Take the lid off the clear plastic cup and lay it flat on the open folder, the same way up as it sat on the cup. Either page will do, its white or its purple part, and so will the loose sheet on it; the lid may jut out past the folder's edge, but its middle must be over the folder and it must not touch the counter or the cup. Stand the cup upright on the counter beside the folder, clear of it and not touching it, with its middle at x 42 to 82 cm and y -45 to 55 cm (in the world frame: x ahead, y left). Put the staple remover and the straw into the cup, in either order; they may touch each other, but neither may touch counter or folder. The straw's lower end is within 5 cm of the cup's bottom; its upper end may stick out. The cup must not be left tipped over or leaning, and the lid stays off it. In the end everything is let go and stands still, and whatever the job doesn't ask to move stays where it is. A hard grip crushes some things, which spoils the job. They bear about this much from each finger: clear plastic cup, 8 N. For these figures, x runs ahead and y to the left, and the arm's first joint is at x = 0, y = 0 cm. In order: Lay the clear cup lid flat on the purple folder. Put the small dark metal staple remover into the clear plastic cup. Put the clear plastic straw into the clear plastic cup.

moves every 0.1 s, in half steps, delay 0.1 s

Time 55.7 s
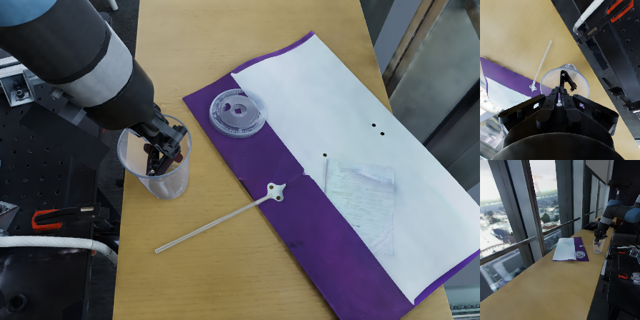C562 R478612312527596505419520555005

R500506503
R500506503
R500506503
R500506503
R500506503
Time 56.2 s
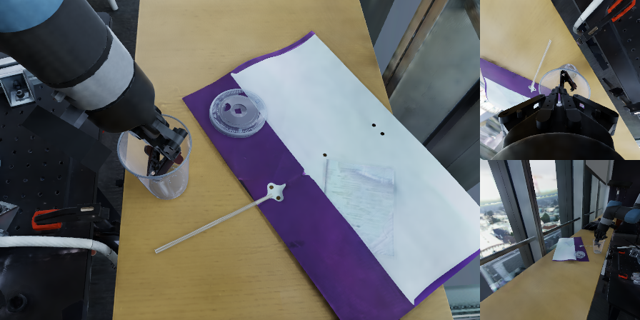C562 R478613312527596505419520555005

R500508503
R500508503
R500508503
R500506503
R500506503
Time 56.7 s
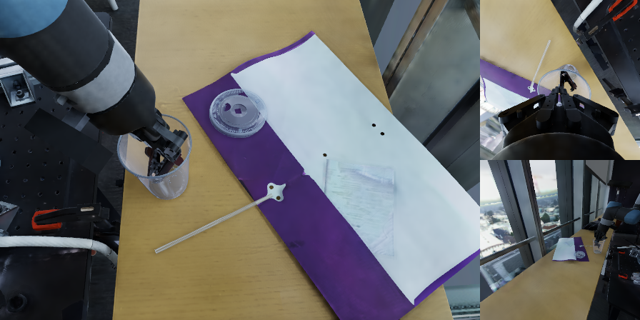C562 R478614312527596505419520555005

R500506503
R500506503
R500504503
hold
hold
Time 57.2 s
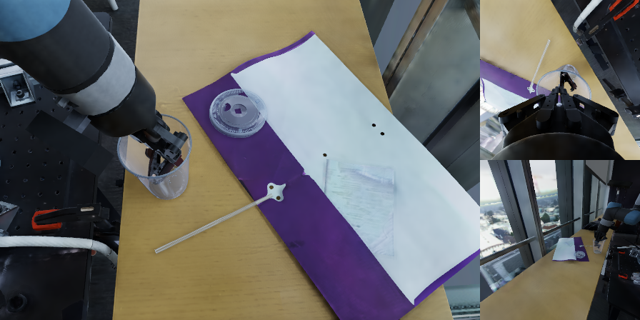C562 R478615312527596505419520555005

hold
R502500501500500500514
R502500501500500500508
R502500501500500500508
hold
hold
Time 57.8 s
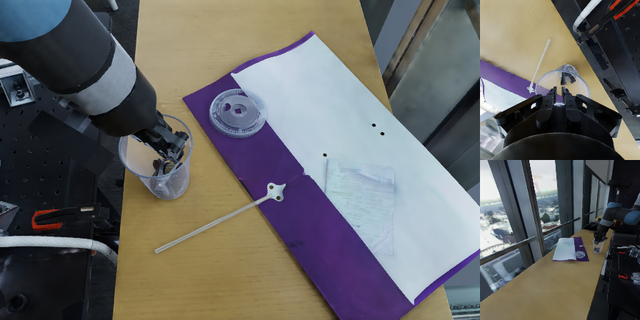C562 R478615312527596505419520555013

hold
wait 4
R500488500
R500476500
R500466500
R500464500
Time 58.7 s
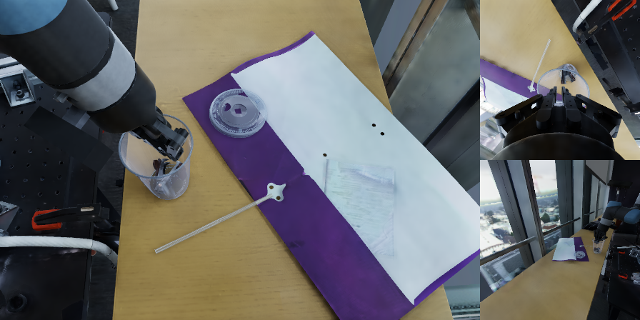C562 R478613312527596506419520555013

R500464500
R500464500
R500476500
R504474498
R505472497
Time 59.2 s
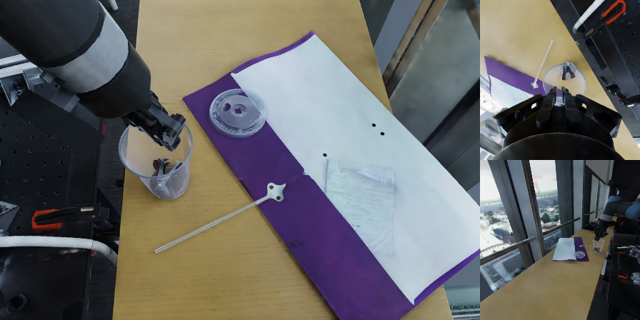C562 R478606312527596506419519555013

R505472497
R509474495496502502500
R516474493496504505500
R519472492495504506500
R519474492496504505511
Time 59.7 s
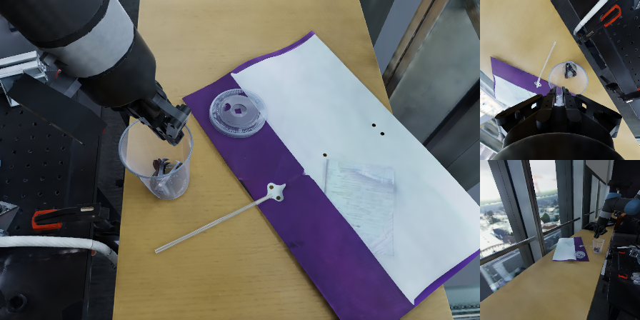C562 R480601311525597504419518556013

R520474491495504506511
R523472491495506506511
R523470491495504506500
R523470491495504506500
R523470488495504506500
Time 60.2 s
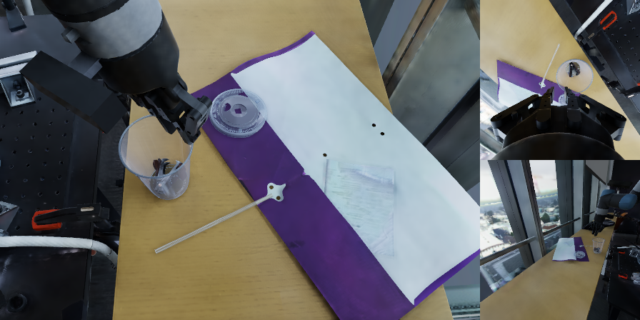C562 R484596310519598500420516558024

R518478491496504505500
R509486495
R504492498
R501494498
R501494498
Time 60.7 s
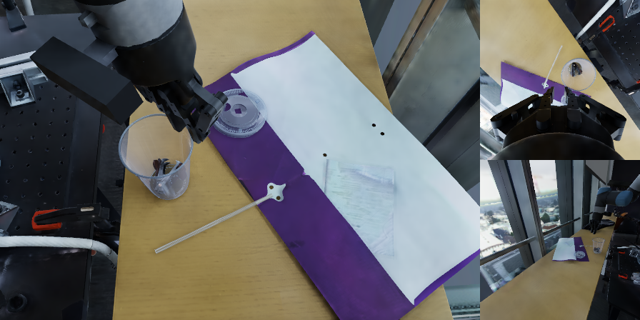C562 R487593309516599498421514559024

R501494498
R501494498
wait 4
R501504498500502500500
R509512495499506507500
R519524490500512516500
R527534486498518524500
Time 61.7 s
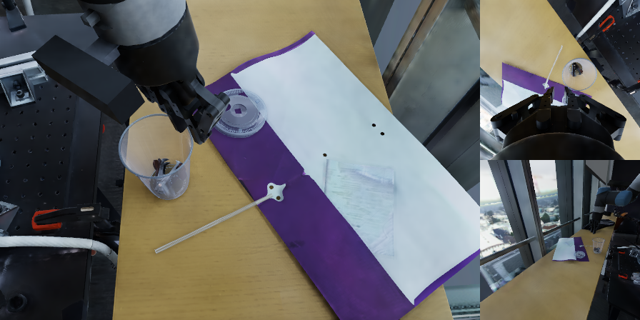C562 R488594308514599497422513561024

R531546484496522530500
R535554482494524536500
R538560482491526539500
R538560482487528544500
R534560484482528544500
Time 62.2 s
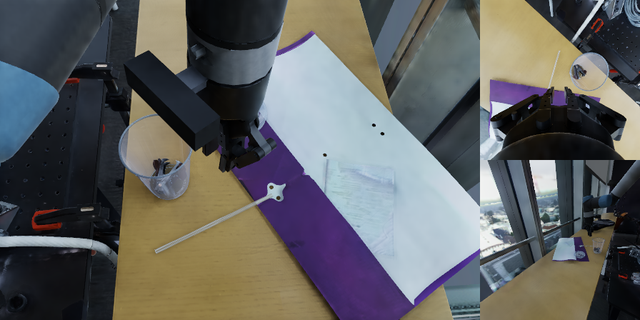C562 R496604304488599492433497574024

R531558487479526545500
R526558490476522542500
R525552492474520541500
R521548494472516537500
R517540496473514532500
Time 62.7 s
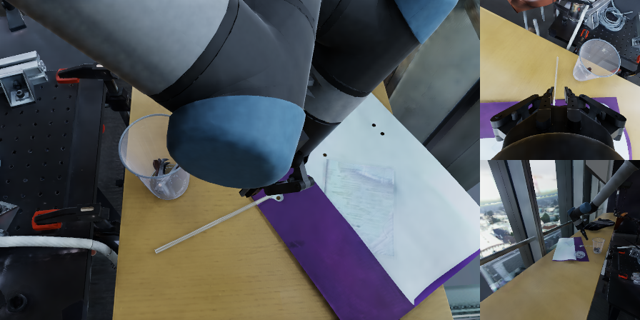C562 R503615301454586481450493587024

R513536497474508528500
R510530498478506523500
R507524501483504517500
R504518501491502511500
R500512503496500505500
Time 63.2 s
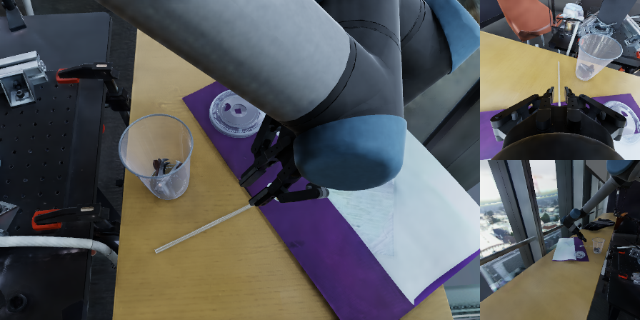C562 R506620300437572470457500590024

R497508500
R496508502
R497506500
R497506500
R499504502
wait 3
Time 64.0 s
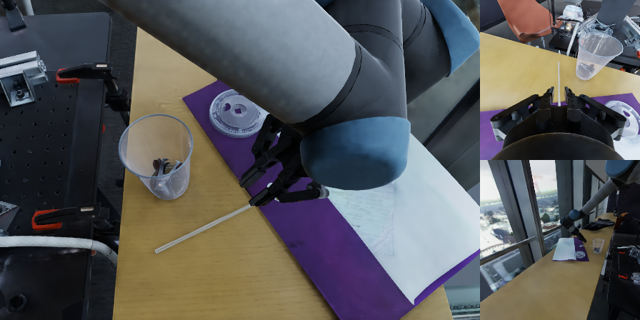C562 R506621300437571469456500590024

hold
R494512498
R489522494
R484530492
R488520493500498500500
R488520493
R489520491
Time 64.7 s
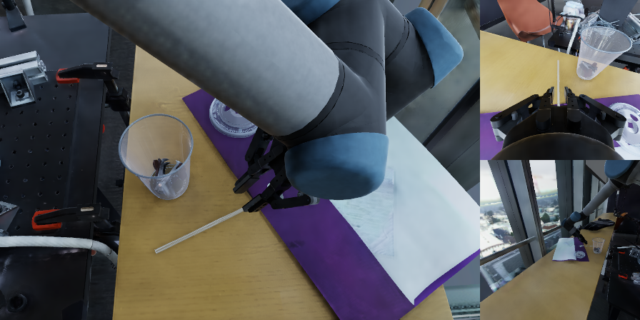C562 R504626300437571469456500590024

R489520491
R489518491
R491516492
R489516491
R491514492
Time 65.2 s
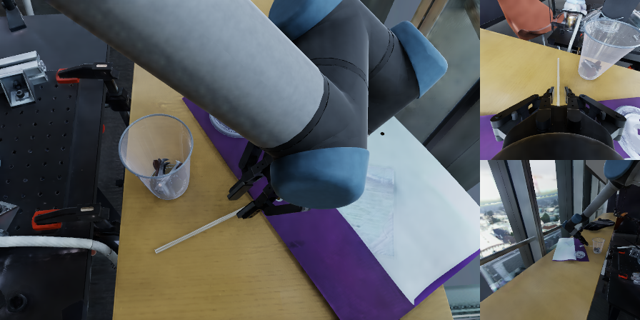C562 R502630299437571468455500590024

R492512491
R495510493
R497508495
R498506496
R498504496
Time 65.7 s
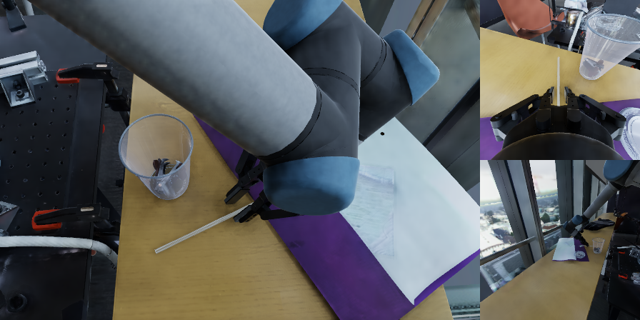C562 R501632298437571468455500590024

R498502496
R498500496
R498500496
R500500497500498500476
R501500498500498500476
R501500498500500500477
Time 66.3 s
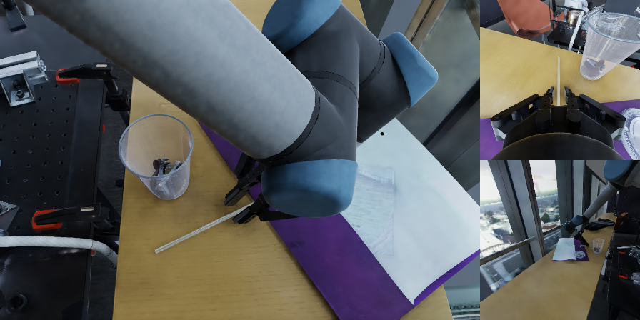C562 R500632298437571468455500589016

R500500500500500500491
R500500500500500500494
R500500500500500500494
R502498501500500500494
hold
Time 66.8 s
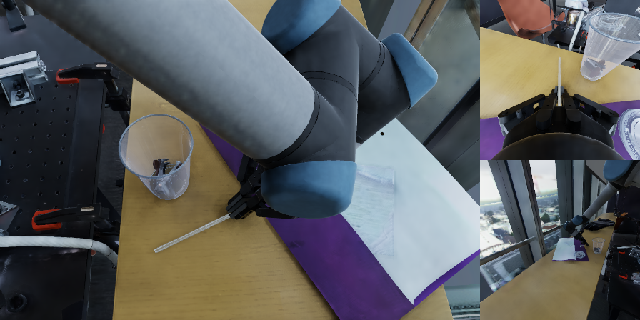C562 R500632297437571468455500589006

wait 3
R502494501
R500488500
R500476500
R502468501
R502462501
R502462501
R500474500
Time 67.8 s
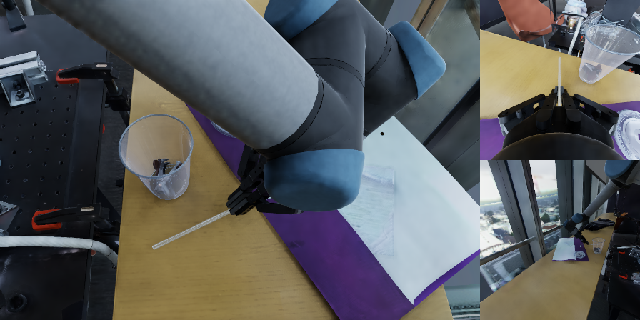C562 R500627298437571468455500589006

R500486500
R500494500
R500494500
R500494500
R500496500
hold
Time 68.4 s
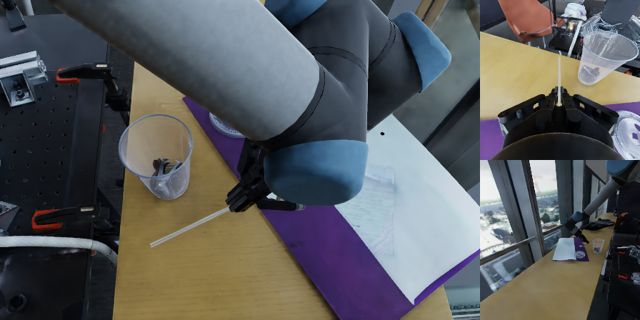C562 R500625298437571468455500589006

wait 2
R502498501
R503494500501504493494
R503486500503510484494
R504478498505516475494
R504470498505518468494
R507462498508520462494
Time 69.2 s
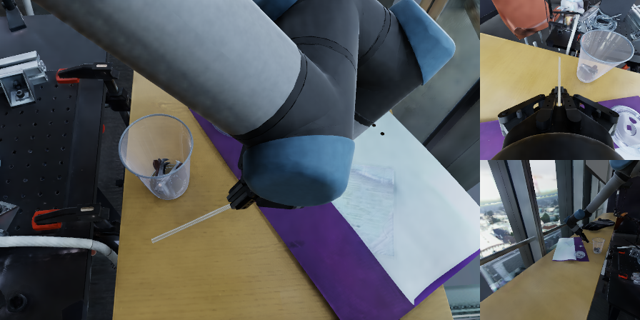C562 R501622298443578473461503592006

R507452498509522455494
R508444499511526449494
R507434498511526446494
R506426499512524445494
R503418500512522442494
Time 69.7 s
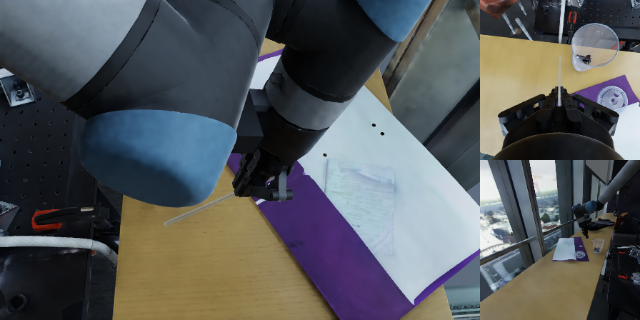C562 R502610298473595487480507598006

R500414503512520442494
R496408505512518442494
R491406508509514445494
R485406509508512447494
R481412510507510451494
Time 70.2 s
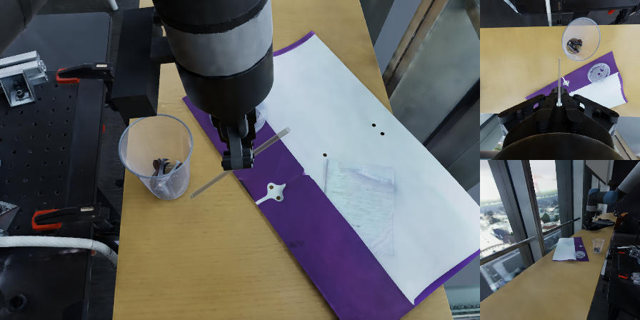C562 R502589300516599496496504600006

R478418511507508457494
R477428512505506463494
R480440512504504470494
R482456509502502476494
R488474505501502486494
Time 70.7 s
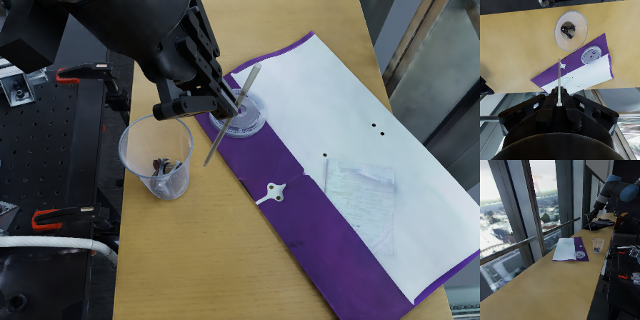C562 R497572303546589499502501600006

R494490501501500493494
hold
hold
hold
hold
